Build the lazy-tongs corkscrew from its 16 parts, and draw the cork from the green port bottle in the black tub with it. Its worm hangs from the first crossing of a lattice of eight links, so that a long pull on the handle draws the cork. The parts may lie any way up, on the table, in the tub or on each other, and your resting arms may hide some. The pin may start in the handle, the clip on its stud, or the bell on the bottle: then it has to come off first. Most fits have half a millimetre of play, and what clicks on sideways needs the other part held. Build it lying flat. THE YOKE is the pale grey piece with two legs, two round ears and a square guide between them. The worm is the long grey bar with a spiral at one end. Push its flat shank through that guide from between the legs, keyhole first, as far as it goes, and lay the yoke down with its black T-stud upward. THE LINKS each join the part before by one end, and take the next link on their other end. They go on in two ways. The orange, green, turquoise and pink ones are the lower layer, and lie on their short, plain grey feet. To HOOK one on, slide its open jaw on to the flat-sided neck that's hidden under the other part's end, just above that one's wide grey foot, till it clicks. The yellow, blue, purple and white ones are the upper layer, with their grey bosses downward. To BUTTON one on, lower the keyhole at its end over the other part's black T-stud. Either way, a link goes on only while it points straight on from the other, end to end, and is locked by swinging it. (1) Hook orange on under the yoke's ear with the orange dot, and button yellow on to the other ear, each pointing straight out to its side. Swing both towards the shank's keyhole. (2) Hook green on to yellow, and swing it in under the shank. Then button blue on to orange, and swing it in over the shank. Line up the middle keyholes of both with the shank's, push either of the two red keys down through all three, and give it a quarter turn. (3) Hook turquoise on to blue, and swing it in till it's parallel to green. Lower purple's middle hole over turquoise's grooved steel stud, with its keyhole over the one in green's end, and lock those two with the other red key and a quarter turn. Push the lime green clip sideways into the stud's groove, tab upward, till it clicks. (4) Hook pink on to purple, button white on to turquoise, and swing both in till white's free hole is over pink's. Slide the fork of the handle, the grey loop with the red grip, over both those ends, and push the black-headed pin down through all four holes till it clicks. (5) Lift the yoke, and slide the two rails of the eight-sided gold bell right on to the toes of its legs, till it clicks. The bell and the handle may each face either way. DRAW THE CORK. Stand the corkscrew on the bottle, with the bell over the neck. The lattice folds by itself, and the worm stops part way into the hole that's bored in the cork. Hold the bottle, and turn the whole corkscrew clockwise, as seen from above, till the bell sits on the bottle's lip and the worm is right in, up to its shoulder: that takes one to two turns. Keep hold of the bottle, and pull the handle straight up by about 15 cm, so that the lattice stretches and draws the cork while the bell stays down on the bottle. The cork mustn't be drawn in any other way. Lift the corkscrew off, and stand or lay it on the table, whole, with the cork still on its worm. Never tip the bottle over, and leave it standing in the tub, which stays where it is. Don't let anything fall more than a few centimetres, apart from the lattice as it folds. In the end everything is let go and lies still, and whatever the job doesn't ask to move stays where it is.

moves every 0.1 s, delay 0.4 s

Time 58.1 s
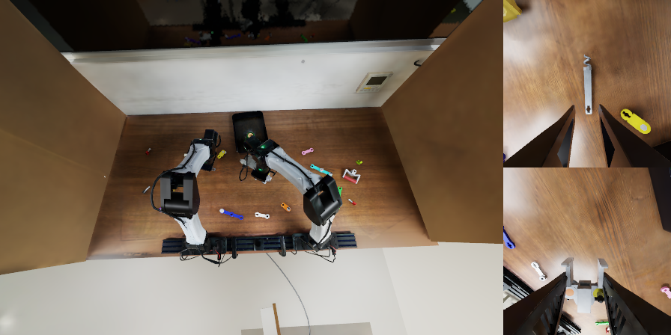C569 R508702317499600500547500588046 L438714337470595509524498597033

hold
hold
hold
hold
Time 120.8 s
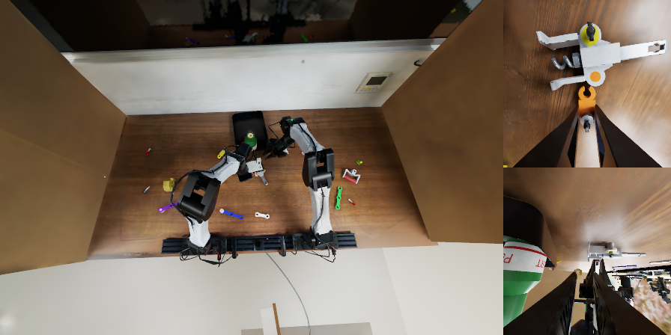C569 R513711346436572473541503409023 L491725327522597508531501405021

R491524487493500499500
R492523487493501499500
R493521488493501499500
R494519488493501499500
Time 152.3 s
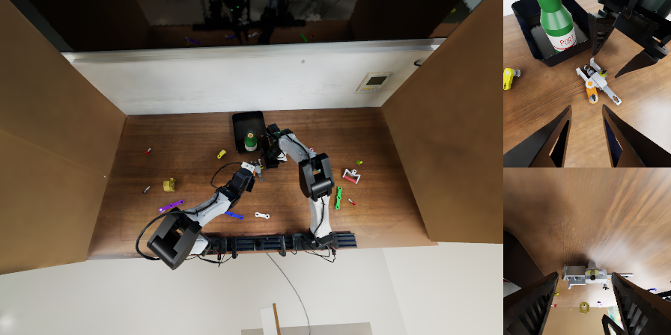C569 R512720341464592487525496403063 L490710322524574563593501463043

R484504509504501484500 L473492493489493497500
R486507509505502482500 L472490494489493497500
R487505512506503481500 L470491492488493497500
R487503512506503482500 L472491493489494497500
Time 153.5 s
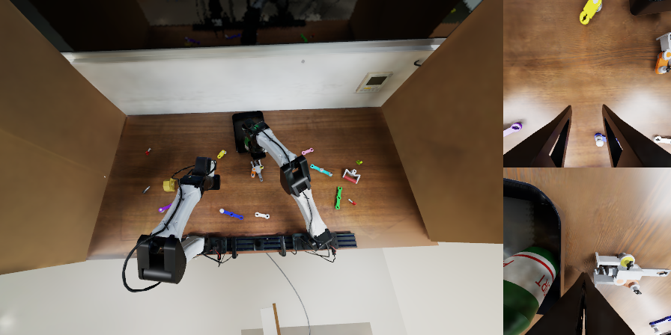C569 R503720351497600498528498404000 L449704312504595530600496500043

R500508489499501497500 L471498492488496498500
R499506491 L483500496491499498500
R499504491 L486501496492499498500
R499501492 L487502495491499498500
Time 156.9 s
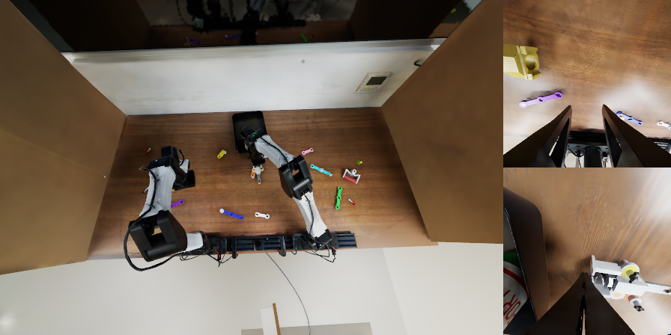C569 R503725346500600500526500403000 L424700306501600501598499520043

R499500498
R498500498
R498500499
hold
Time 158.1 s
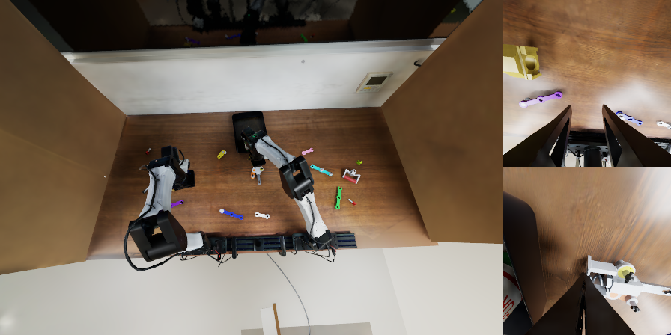C569 R503725345500600500526500403000 L424700307501600501598499520043

R499480511502500502500 L516507528500517500500
R501492507 L517507532500519500500
R502497505 L516506527500517500500
R502499505 L517508526500518500500
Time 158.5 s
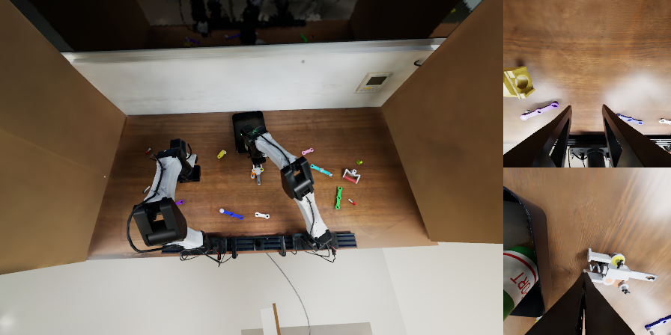C569 R503717345501600499526499403000 L430702314502600498600498505043

R503500504 L518507529500519499500
R502500504 L515506525499517499500
R501501503 L517508525498518499500
R501502502 L519508527498520499500
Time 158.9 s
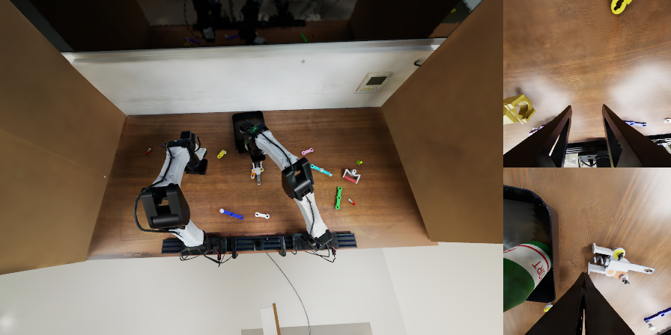C569 R502714346500600500526500403000 L435704324502600497599498488043

R502505501 L517507525500517499500
R502507500 L519509525499519499500
R502507499 L519508527499520499500
R501507499 L517508525499517499500
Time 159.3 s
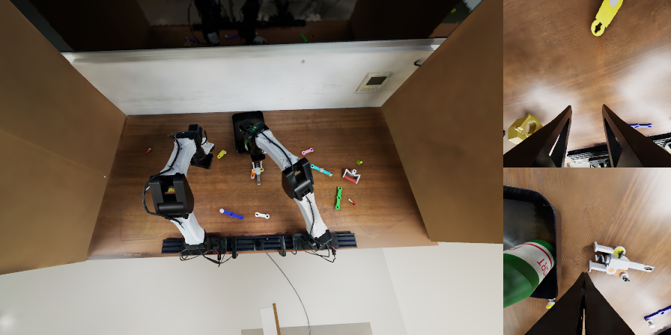C569 R502712347499600501526502403000 L440706334502600496596497471043

R500506498 L518509524498519499500
R500505498 L518509526498519499500
R500503499 L517509525500518499500
L516509520499516499500
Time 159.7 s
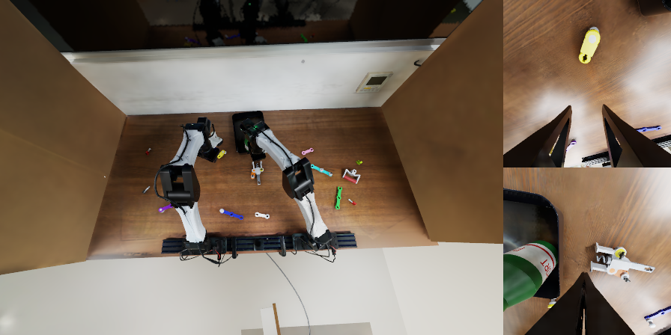C569 R503712347499600502526502404000 L446708344501600495589497454043

L513507516499514499500
L511507517500513499500
L510507513499511499500
L509507509499509499500
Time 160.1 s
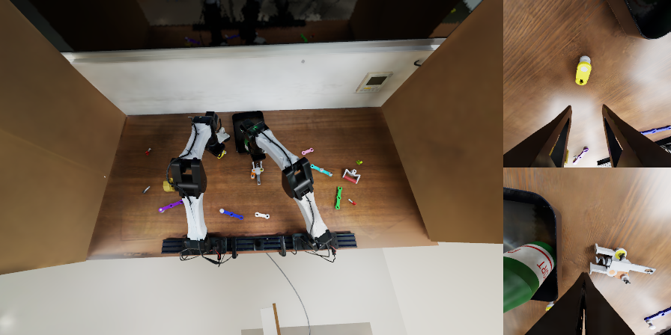C569 R503713347500600501527501404000 L452711352501600493580495440043

L508506508499508500500
L507506506499507500500
L507506507499507500500
L507507506499507500500
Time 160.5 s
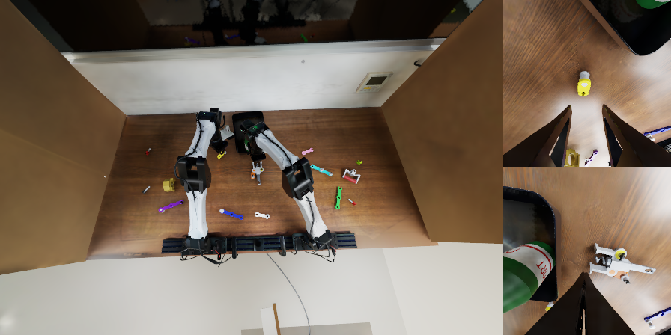C569 R503713347500600500527500404000 L454712357500600493573495431043

L506507506499506500500
L505506504499505500500
L503505502499503500500
L502505500
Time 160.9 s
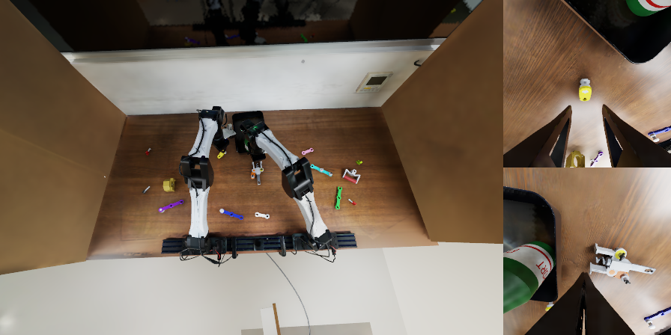C569 R503713347500600500527500404000 L456712360500600493569495427043

L502505499
L502505499
L502505499
L502505499
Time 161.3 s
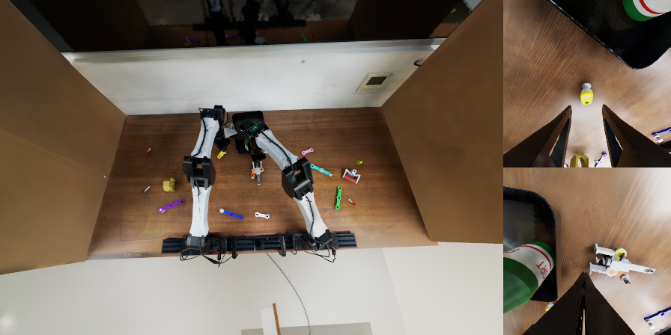C569 R503713347500600500527500404000 L457713361500600493566495425043

L501503499
hold
hold
hold
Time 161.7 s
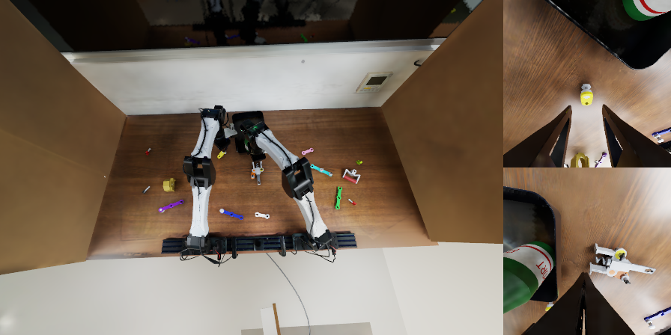C569 R503713347500600500527500404000 L457713361500600492566494425043

L498506499
L496511499501499500500
L495515496
L495507495
L496496499
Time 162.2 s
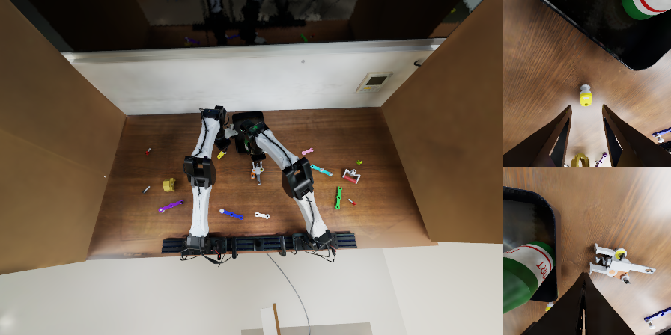C569 R503713347500600500527500404000 L458714361500600492565494424043

L497491501504499500500
L497491501504499500500
L497489501504499500500
L497485502505499500500
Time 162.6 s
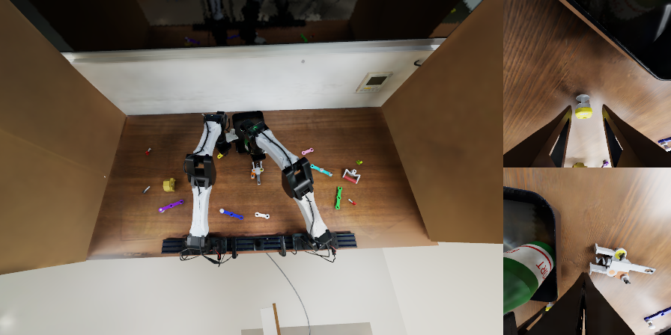C569 R503713347500600500527500404000 L458723360499599488565492424043

L497484502505499500500
L497485502504499500500
L498485502504499500500
L498485502504499500500
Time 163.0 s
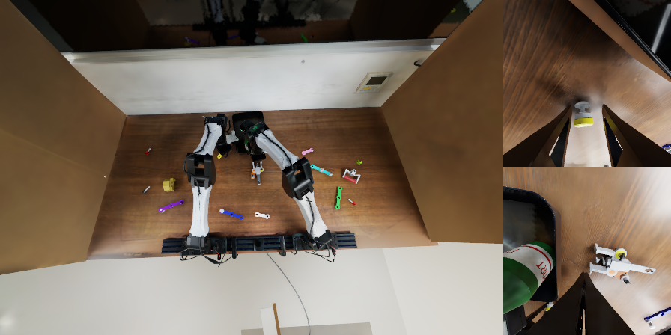C569 R503713347500600500527500404000 L458726359499599488565491425043

L497485502504499500500
L497485502504499500500
L497485502504499500500
L498486502503499500500
L498489503
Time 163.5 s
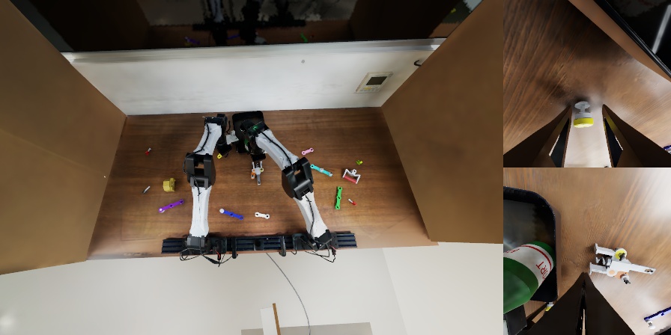C569 R503713347500600500527500404000 L458726359500599489565492424043

L498494502
L498498500
L498499500
hold
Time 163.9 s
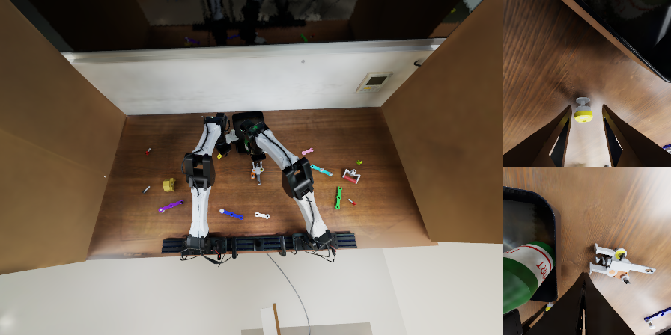C569 R503713347500600500527500404000 L458723360500600491565494424043

L499499500500500500460
L499499500500500500460
L500499500500500500479
L500499500500500500479
L500499501500500500479
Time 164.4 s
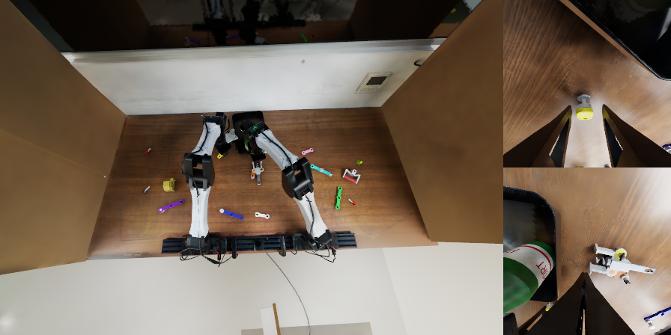C569 R503713347500600500527500404000 L457723360500600492565494424032

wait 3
R508496493500497500500 L500492501
R517492487500494500500 L500484501
R525482482502491501500 L501475502
R526463486506488504500 L501468504
R521456490508488505500 L501471505
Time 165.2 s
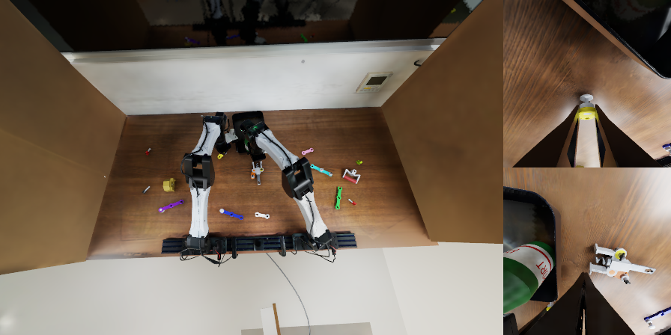C569 R503714346500600499527499404000 L457722360500600492565494424022

R522460489508487504500 L508486495502497500490
R524467485506486503500 L514502481500494500490
R523472485505487502500 L516507474497492500490
R519473490506488503500 L521505467497489500490
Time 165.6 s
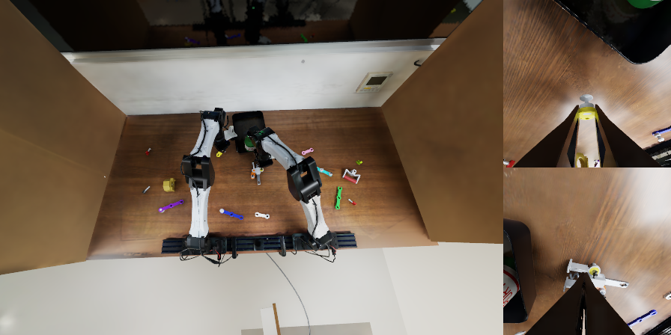C569 R513715338504600494533493406000 L457713359499600492565494424022

R516474492507489503500 L526505464498487499490
R516475492506490503500 L528505457498485499490
R510478496506492503500 L521504469498488499490
R504481501506494503500 L521505469497487498490
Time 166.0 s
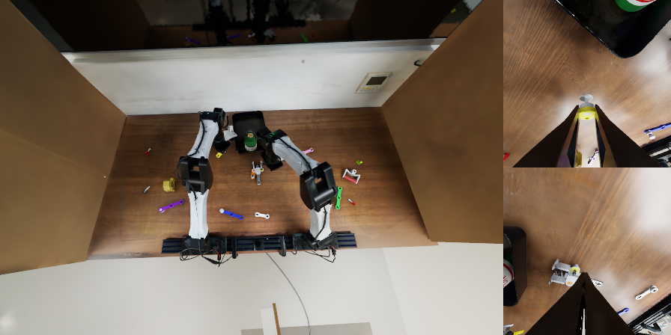C569 R521709332503600494543494410000 L458710355500600493569495428022

R499485503506496502500 L522508466497486498490
R498486503505498502500 L525509457496484498490
R498486504505498502500 L523506468497489498490
R498486504506499502500 L523505468498488498490
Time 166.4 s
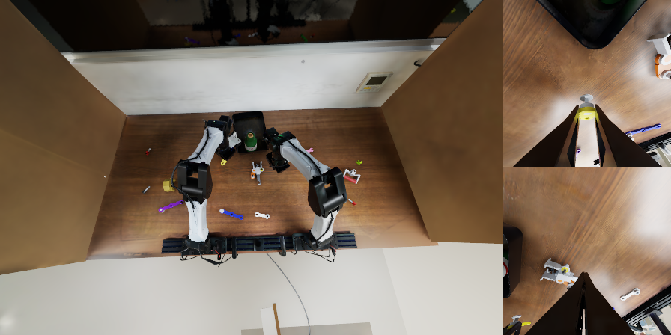C569 R526706328502600495550495414000 L464710345500600494577496436022

R498487504505499502500 L523508465498486498490
R499491502503499501500 L524509457496484498490
R500497501 L521507467497488498490
L517513472497489498490
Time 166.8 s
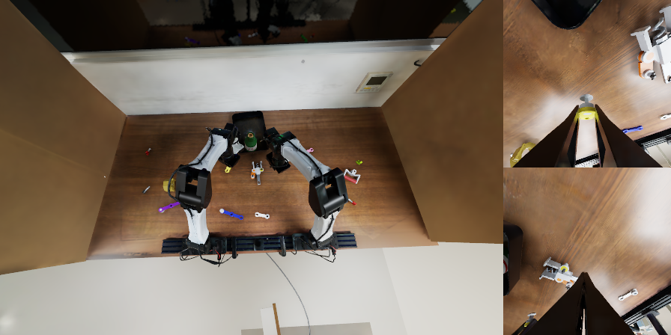C569 R526705328502600496552496415000 L470710335501600494584496446022

L514519476497489498490
L513523474496490499490
L513521475496492499490
L511515480496494499490
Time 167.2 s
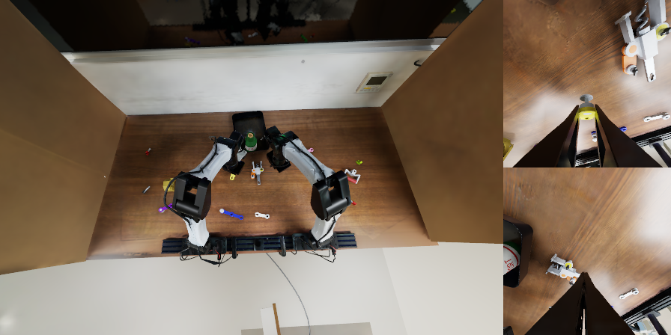C569 R526702329500600500553500415000 L475710326503600494589495455022

L507514486497496499490
L505515490497497499490
L504517490497499499490
L504518490496499499490
